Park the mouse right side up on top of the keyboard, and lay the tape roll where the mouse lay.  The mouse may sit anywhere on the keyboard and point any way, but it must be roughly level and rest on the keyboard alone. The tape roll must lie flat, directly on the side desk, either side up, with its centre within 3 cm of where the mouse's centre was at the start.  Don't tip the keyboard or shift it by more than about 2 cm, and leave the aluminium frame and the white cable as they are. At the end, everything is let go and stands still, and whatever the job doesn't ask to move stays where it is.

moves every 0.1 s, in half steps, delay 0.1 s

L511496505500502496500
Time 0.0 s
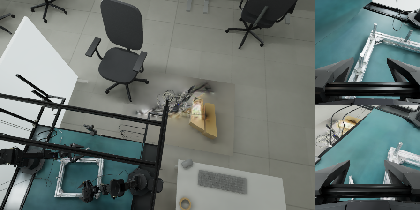C570 R351882287593532520527480406066 L351881208407529479474486596065

L521490511501504489500
L541472525499510479500
L559456534496514471500
L572450545495520464500
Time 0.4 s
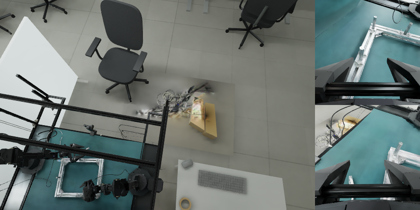C570 R351882287593532520527480406066 L358880211411542483476488596065

L577450552496522462500
L582454554497524461500
L586454556497524461500
L591458559495526457500
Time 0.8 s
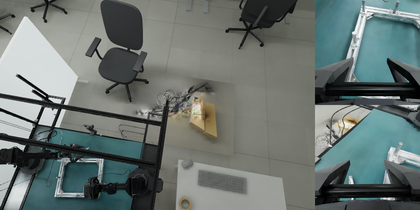C570 R351882287593532520527480406066 L373873220422563495487492599065

L593456560487530458500
L601454570487536458500
L607454578489542459500
L612460585490548462500
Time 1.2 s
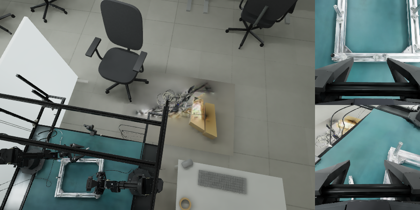C570 R351882287593532520527480406066 L392868232444582504506500600065

L615468588489552463500
L616476591490554466500
L616478591489556468500
L618482586488558470500
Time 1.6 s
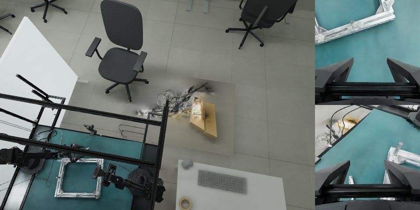C570 R351882287593532520527480406066 L414866248467594513538500592065

L619482584487558471500
L624484575486558475500
L630486567485560477500
L633490552484560483500
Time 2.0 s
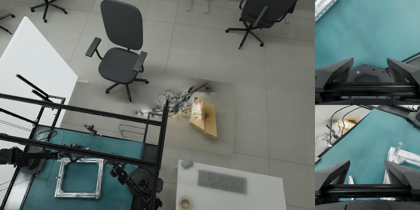C570 R351882287593532520527480406066 L438865261490599512568498573065

L632490544486558488500
L632492532487558491500
L627494523488556496500
L628498512490554497500
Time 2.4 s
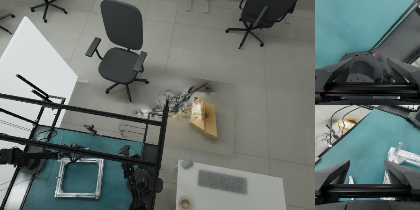C570 R351882287593532520527480406066 L462865267500600505589498545065

L630498504494554499500
L632500494496554500500
L637502490497554501500
L643506486499558502500
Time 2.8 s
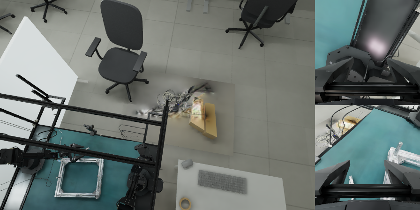C570 R351882287593532520527480406066 L485866265501600501599499514065

L650508485502560501500
L654516487503560499500
L656522488501560498500
L653534493501562498500
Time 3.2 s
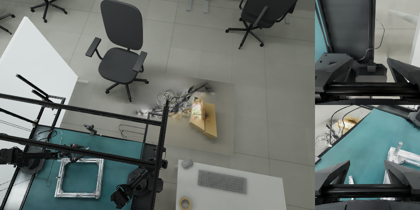C570 R351882287593532520527480406066 L512870261501600500597499478065

L652542495501564498500
L651552501501564498500
L649558505501566498500
L642560506501562498500
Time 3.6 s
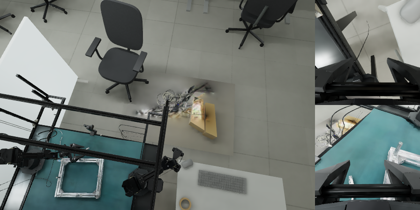C570 R351882287593532520527480406066 L537880261500600499581500441065

L636558505502560496500
L623552505502554496500
L612546504502548496500
L596534505502540496500
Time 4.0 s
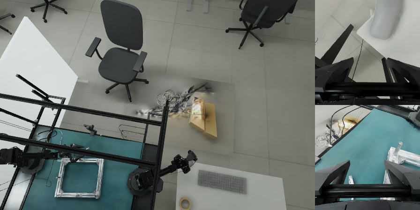C570 R351882287593532520527480406066 L557892261500600499556499417065

L584528506502536496500
L569516505503528495500
L555512503502522496500
L541502503503516495500
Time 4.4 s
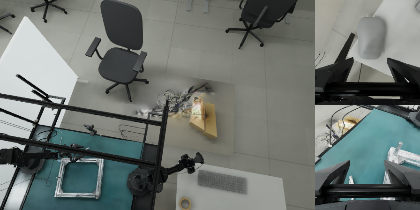C570 R351882287593532520527480406066 L568898261500600499541499409065

L532494503503510495500
L521490502502506496500
L516486504502504496500
L514484503502504496500
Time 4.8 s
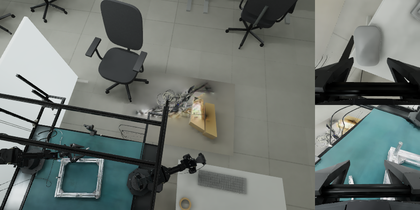C570 R351882287593532520527480406066 L570900261500600499538499408065

L513484502503504495500
L513486502
L511486501
L509488500
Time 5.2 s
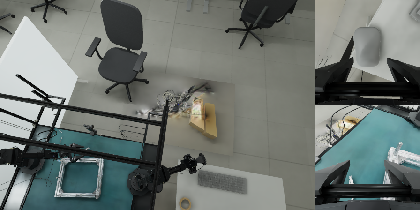C570 R351882287593532520527480406066 L571899262500600500537500407065

L504492500
L504490502
L504490502
L502492501
L500494500
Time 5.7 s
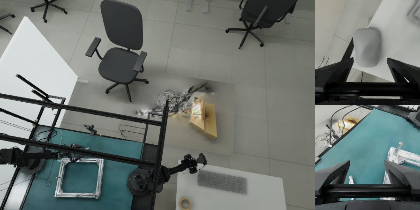C570 R351882287593532520527480406066 L571898261501600500536500407065

L501496503
hold
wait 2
L497510505500498500500
L496520509500496500500
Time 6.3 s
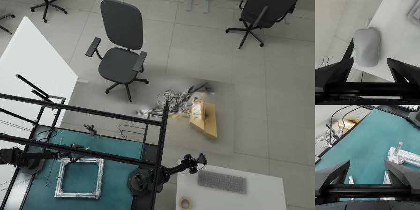C570 R351882287593532520527480406066 L572898262502600500536500407065

L491542509499496502500
L487560509498494504500
L483570507497494505500
L483572503496496507500
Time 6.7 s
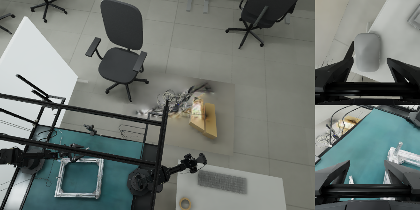C570 R351882287593532520527480406066 L573902263505600501537499407065

L484560501496496507500
L483552498496498507500
L482540500496498507500
L482532500496498507500
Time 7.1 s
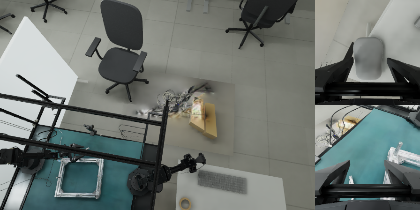C570 R351882287593532520527480406066 L573907263506600501537499407065

L480528499496496507500
L480528499498496508500
L481528497498498508500
L482526500496498507500
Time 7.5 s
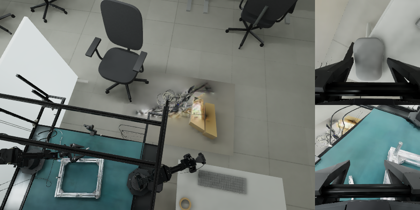C570 R351882287593532520527480406066 L572908263505600501538499407065

L487520500497498505500
L491512500
L496506498
hold
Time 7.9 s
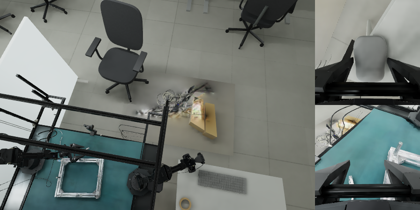C570 R351882287593532520527480406066 L571910263502600500538499408065

hold
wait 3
L499502497499500502460
L500500500500500500460
L500500500500500500460
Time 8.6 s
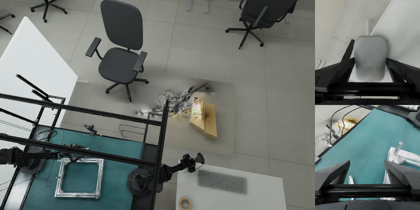C570 R351882287593532520527480406066 L571911263502600500538499408059

L500500500500500500460
L502500501500500500460
L500484500
L500468500
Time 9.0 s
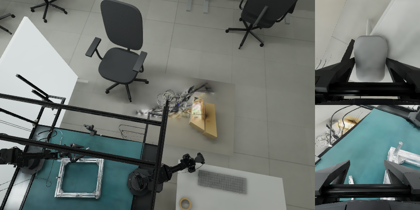C570 R351882287593532520527480406066 L570911263501600500538499408059

L514438494501490498490
L531410487502482496490
L564412469504464493490
L585432451504450491490
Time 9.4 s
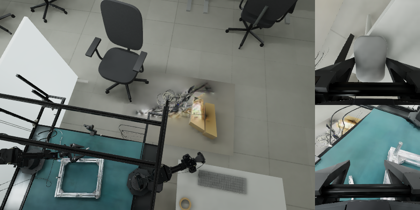C570 R351882287593532520527480406066 L572903261498600499551500414059

L594456437504444493490
L593476434502442496490
L592484436502442496490
L591484438502440496490
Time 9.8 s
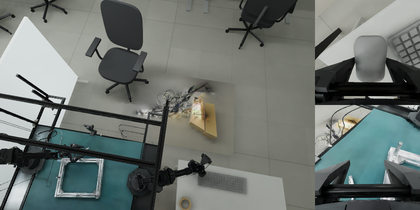C570 R351882287593532520527480406066 L588898250500600500580500440059

L591482438502440496490
L589482437502442496490
L589482437502442496490
L588482439502442496490
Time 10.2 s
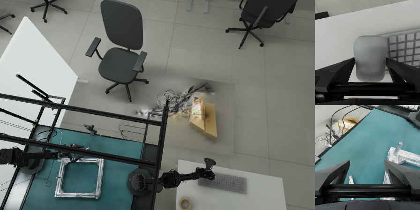C570 R351882287593532520527480406066 L602898240500600500597501477059

L576496446502452496490
L563508455502460496490
L540520473500478496490
L522526487500490496490
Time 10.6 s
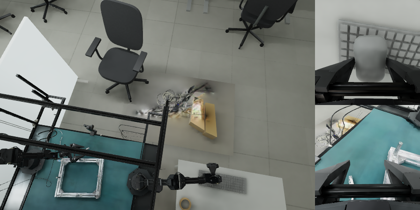C570 R351882287593532520527480406066 L613902232498600500600502503059

L515514496501496494490
L512504499501500494490
L508496502
L504498500
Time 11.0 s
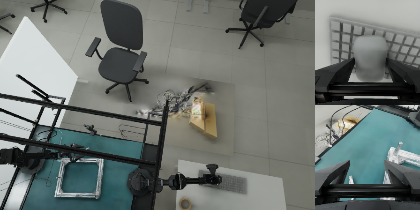C570 R351882287593532520527480406066 L614906232500600500600500505059

L503496499
L502492501
L502492501
L504494502
L503494499
L503494499
L503492499
L502494501
L503492499
L503494499
L502496501
L504492502
L504492502501500498514
L504492502501500498507
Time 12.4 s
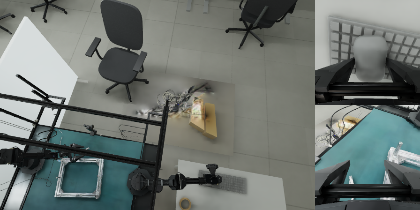C570 R351882287593532520527480406066 L614906232500600500600500505059

L503494499501500498506
L502492501
L502490501
L502490501
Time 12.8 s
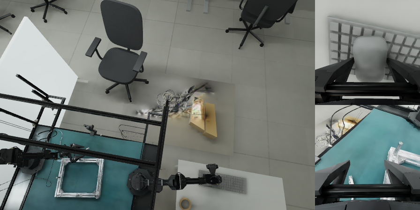C570 R351882287593532520527480406066 L614907232500600500600500505064

L503474499
L503460499
L501428494499496497500
L497402492500492496500
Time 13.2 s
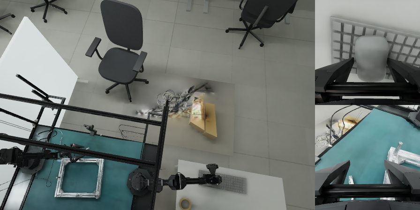C570 R351882287593532520527480406066 L613905232498600500600502505064

L475400474494474495500
L453410454488456496500
L435448441484446501500
L427478437483444503500
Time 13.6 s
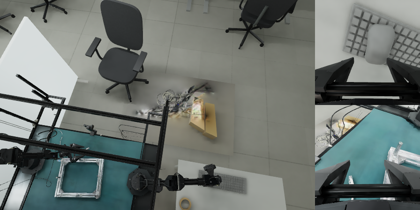C570 R351882287593532520527480406066 L606892227498600494595504530064

L422494437483442507500
L422496437483442507500
L422500437482442509500
L422500437483442512500
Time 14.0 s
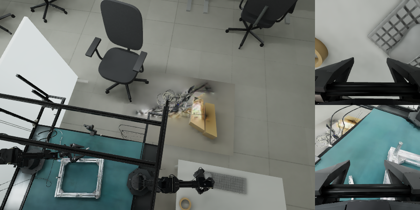C570 R351882287593532520527480406066 L592893217497599484577513562064

L420504436483442516473
L420504436483442516473
L422504437482444518484
L421506438483444521500
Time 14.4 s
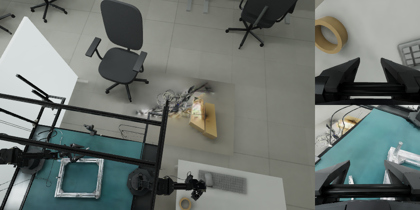C570 R351882287593532520527480406066 L579894207495596473548526584038

L431506446486452520500
L439504452488458516500
L453504463489470513500
L465504471492476512500
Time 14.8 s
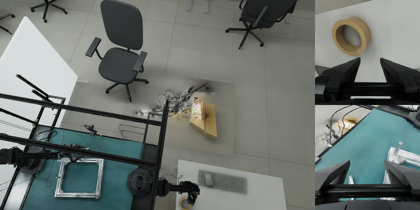C570 R351882287593532520527480406066 L568895199494594465522535591038

L475504479494484508500
L481504484495490506500
L488502488496494504500
L491502491497496505500
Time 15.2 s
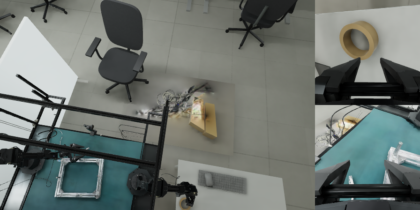C570 R351882287593532520527480406066 L566895198494593463515538591038

L495500493
L493502492
L493504492
L496502494
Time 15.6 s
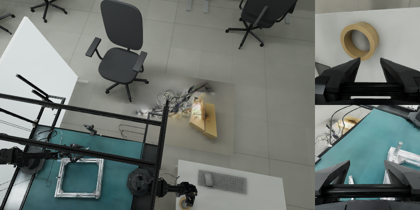C570 R351882287593532520527480406066 L565895197494592462514538591038

L497502496
hold
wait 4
L495514502
L491528504503500499500
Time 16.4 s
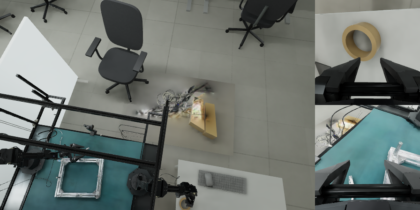C570 R351882287593532520527480406066 L565895197493592462513539591038

L488548501505500498500
L487564500
L487566494
L492560489
